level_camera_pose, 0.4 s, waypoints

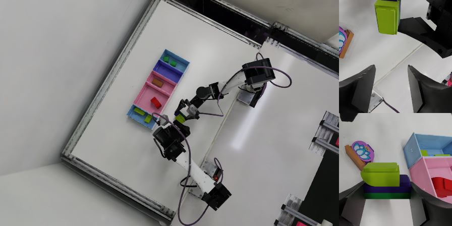R 64 1222 130, -69 25 -68, -72 -28 63, 63. L 72 1164 48, 24 79 57, 66 -56 51, 53. Camera 1336, 0 99 12, 100 0 0
R516806282431525432428472563063 L518791262524579557566444551053

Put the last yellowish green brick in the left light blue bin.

R516802281431512429429469563051 L513790271520577560568445548052
